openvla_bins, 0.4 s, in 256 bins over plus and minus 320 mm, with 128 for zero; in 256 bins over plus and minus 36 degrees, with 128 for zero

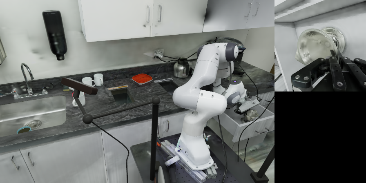R 838 179 1394, 50 71 49, -86 49 16, 8. Camera 763, 0 -86 -50

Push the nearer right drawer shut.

128 128 128 127 127 128 102
